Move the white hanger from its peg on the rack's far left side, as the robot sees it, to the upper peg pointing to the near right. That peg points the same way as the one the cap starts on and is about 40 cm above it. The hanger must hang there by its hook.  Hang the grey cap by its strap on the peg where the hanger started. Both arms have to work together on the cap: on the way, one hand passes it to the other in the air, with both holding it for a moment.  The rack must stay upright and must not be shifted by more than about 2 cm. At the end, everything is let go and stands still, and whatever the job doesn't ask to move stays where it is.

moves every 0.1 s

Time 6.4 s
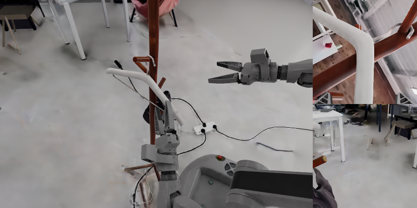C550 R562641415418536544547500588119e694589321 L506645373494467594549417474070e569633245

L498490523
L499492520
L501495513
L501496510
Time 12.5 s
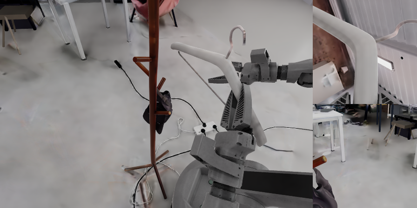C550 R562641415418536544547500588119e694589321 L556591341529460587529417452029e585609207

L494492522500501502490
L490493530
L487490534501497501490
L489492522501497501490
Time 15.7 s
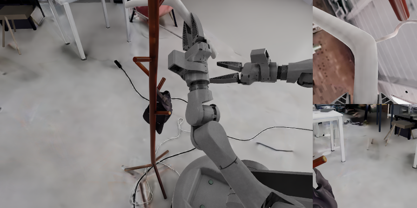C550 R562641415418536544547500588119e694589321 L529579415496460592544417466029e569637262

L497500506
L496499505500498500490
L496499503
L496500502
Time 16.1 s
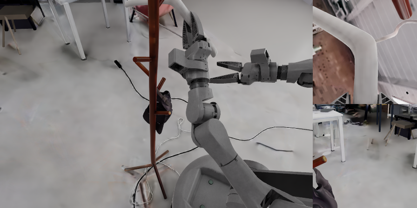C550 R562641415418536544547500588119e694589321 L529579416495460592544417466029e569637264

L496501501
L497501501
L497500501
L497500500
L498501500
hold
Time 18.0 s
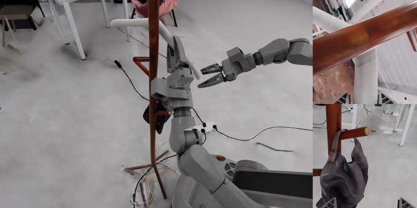C550 R547656416413550500494489599066e689616367 L515593400493457590543417464029e567635252

R477514507504481494500 L499510496
R477512508504482494500 L499504499
R477514506503482495500
R477514505503481495500
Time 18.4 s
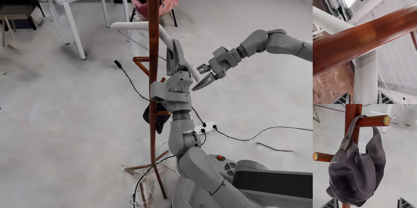C550 R539664418421558480468487594066e679618391 L514595399493457590542417463029e567635251

R477513507504481495500
R477511508504482495500
R484504508503489497500
R485501510503491498500
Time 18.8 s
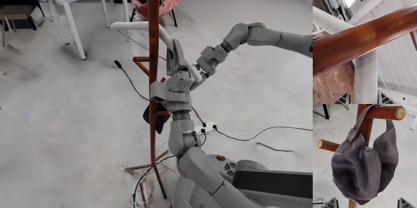C550 R533669419431564466448487584066e666617407 L514595399493457590542417463029e567635251

R487507503501490497500
R486504508502491498500
R488501507502493499500
R491501506502494499500
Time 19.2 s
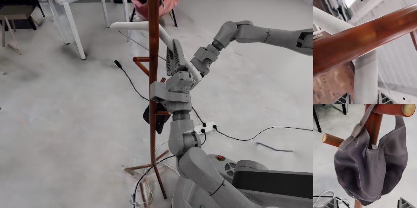C550 R529672420437566459438489577066e657615414 L514595399493457590542417463029e567635251

R493502505502495499500e487491515
R493502505502496499500e489490514
R493500505501497500500
R493500504501496500500
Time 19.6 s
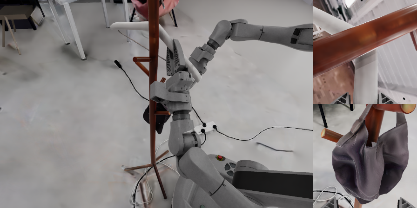C550 R527674421441568457433489573066e653613418 L514595399493457590542417463029e567635251

R495501502500496499500
R495500503501497499500e491492510
R496500502e497492508
R498497504
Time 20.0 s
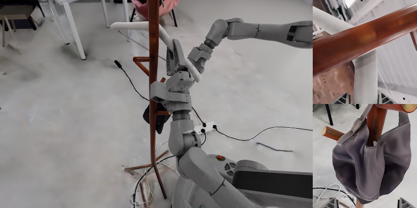C550 R526674421444569455430489571066e650611421 L514595399493457590542417463029e567635251

R499499502
hold
hold
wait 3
R493508495 L500500500500500500532
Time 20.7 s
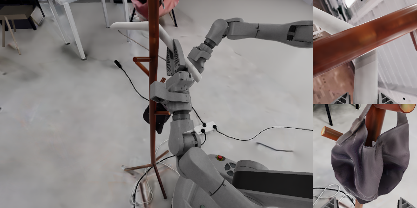C550 R525675421443569455430489571066e649612421 L514595399493457590542417463030e567635251

R487515490 L500500500500500500532
R482518489500500501500 L501505490500500500528
R481518490 L502510480500500500506
R481518489 L504515473
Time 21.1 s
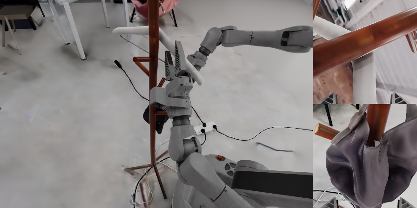C550 R519683416443569454430490571066e645616418 L514596393493456590543418463058e569634247

R482517489e484507496 L505517470
R488510494e490502500 L505513481
R491504498 L505512484
R493504497 L504511482
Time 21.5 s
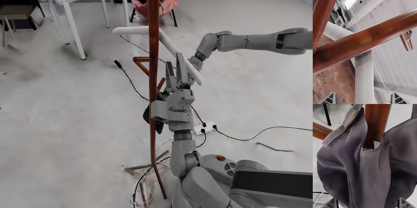C550 R515687413443568454430489571066e641617417 L515601384493456590543418463059e572632240

R494506496 L504512482
R495506498 L504510486
R497503499 L504508489
R499502500 L503506491
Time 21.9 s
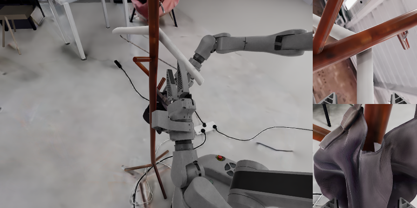C550 R514688412443568454430489571066e640618417 L515604379493456590543417463059e573631236

L503505492
L503504494
L503504495
L502503496
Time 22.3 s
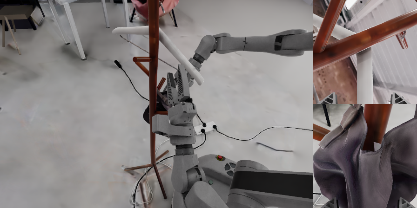C550 R514688412443568454430489571066e640618417 L516605376493456590543417463059e574630234

L502503496
L502504496
L502504497
R500500500499500500460 L501503499
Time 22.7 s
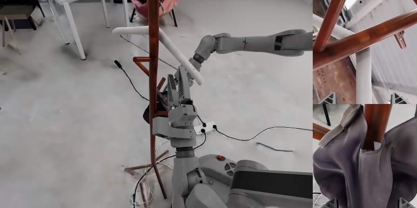C550 R514688412443568455430489571066e640618417 L516606374493456590543418463059e575629233

R500500500499500500460 L501503500
R499499500500500500460 L501502500
R499499501500500500465 L501502500
R499499500500500500467 L501502501
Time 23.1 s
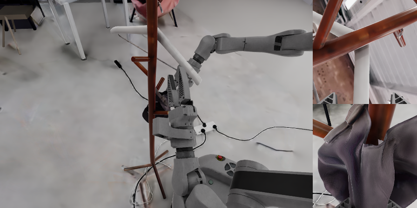C550 R514689412443568454430489571033e640618417 L516606374493456590543417463059e575629232

R500499501500500500467
R500499501500500500468
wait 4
R506491505 L502508496498501504495
R512482511 L504516492496501509495
R518480518 L504520489495502512500
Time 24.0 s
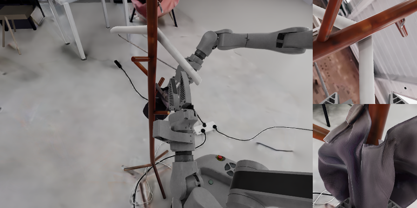C550 R516684416443568455431489571033e642616419 L518611372499460591548419465054e573628231

R521484522 L503521487495502514500
R516489517 L501516490496501511500
R517489518 L501516490496501511500
R519485521 L504520488495501513500
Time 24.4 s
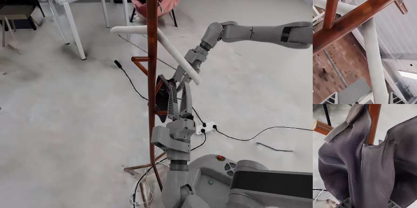C550 R522677424443568454430489571033e646612422 L520619368507466594560426469054e569625227

R518488521e511482512 L502517489495501512500
R522493500502495501490e519482509 L503518488495501512500
R527495484504491503490 L504522487495502514500
R523497480503491503490 L503518489496502511500
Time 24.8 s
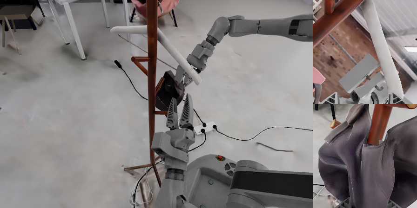C550 R530673424444568453426485565033e653605425 L522628364515475596571435472054e566622223

R522503475503491502490 L502516491496501510500
R520501469504490503490 L504517490496502512500
R522503465505489503490 L504519488496502512500
R517505477503493502490 L502511493498501508500
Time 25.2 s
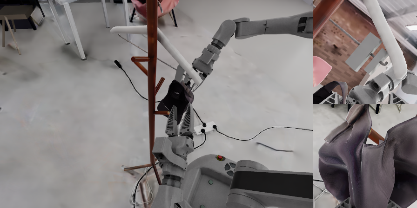C550 R537673413447568449419478554033e660602424 L523635360520483596579445474054e563619221

R517505477503492502490e512502493 L502511493498501508500
R518503472504490503490e513504491 L504517490497502511500e490489492
R521504462504488503490 L504520488496503512500e488487491
R522505462504488503490 L503523486496503514500
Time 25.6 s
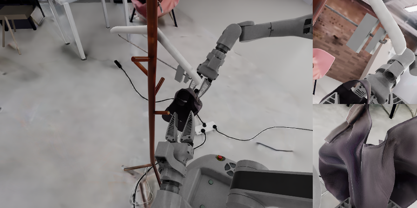C550 R543674403451569447414471542033e664602422 L525643356525491596585455474054e560616219

R520504464505487504490 L504523485496503515500
R517503470504489504490e509506491 L503519488497503512500
R515502470505487504490e507509490 L503522486497503513500e487488495
R516503464505485505490 L503527484497504516500e484487495
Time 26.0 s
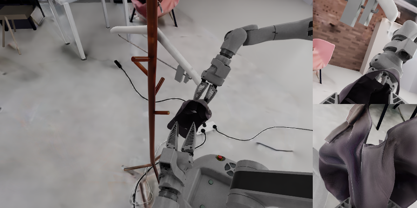C550 R549674391456571444410463523033e667603420 L527653351530501595591470471054e557613218

R512501473503489504490 L500519487497503513500
R511502474503489503490 L500518487498504512500
R511504471505486504490 L503526484497505515500
R507500479504489504490 L501518489498503512500e487490499
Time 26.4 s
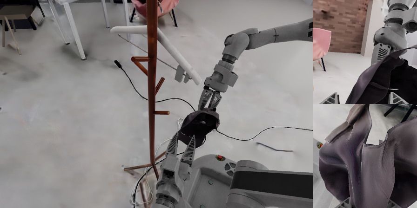C550 R553675381462572441410458506033e667603419 L528662346534511593593486467054e554611218

R505499481504489504490 L501517488499504512500e485489499
R507502475506486504490e494507498 L498524482498505516500
R505500480504489504490e495507498 L498518487499504512500
R504498480504489504490 L501518488499504511500
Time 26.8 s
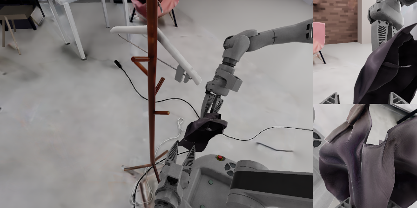C550 R555676373468574441412454489033e665605419 L528671340537520591593500462054e550609218

R508501475505486505490 L502526485499506515500e485494505
R505499480504489504490 L501519488500505511500e483492504
R505499481504490504490 L493517485499504513500
R507501476505487504490 L496524484499506515500
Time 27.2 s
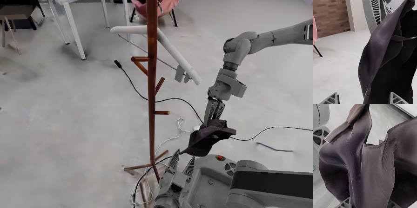C550 R558677365474576441418450473033e663606420 L529681334540528587588515455054e546608220

R506500479504489503490 L499519488500505511500
R501498486503492504490 L499515491501504510500e488497507
R503500487503493503490e494498505 L500517489500505510500e486495507
R504501487502493502490e494497506 L494515487499505511500
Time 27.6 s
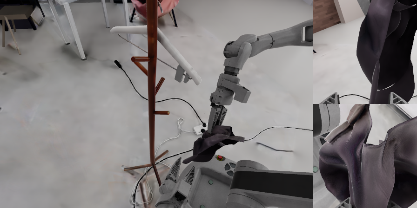C550 R560677359478578441423449461033e661607420 L529690329541534584582527449054e542608223

R501500493502495502490 L495511492500503509500
R500499497502497502490 L499508495501502506500
R501499497 L499506496501502505500e491497505
R501500498 L499505497501502504500e489495505
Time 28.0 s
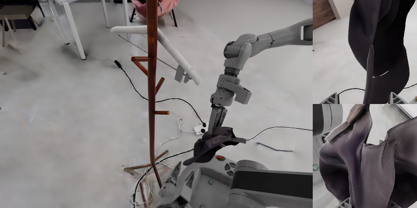C550 R559676357478578442426448458033e659607421 L530694327541537583578533447054e541608225

L495503495500502505500
L496503497500502504500
R501501500e499496504 L499503497500502503500
R502501499e499495504 L501503498500502503500
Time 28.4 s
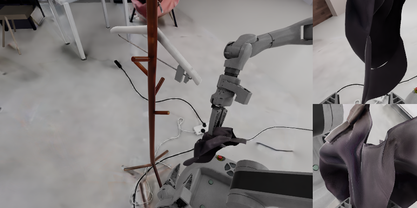C550 R560677357478579442426448457033e659607421 L529696325541540582575536445054e539608226

L501503498501502503500
L500501499
hold
Le497496500
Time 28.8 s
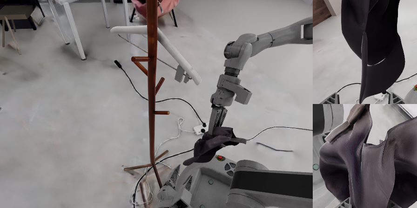C550 R560677357478579442426448457033e659606422 L529697325541540582574537444054e539608226

Le497496499
L497497500
L499498500
hold
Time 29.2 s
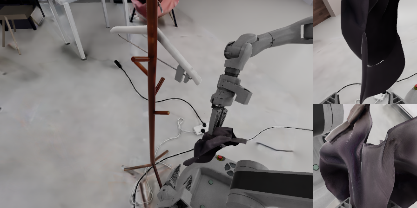C550 R560677357478579442426448457032e659606422 L529697324541540582574538444054e538608226

hold
hold
hold
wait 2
L503505512501501500494
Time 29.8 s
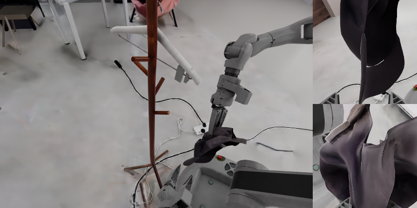C550 R560677357478579442426448457032e660606422 L529697325541540582574538444053e538608227

L507511522502501500494
L506508518
L506506516
L508507516501501500500
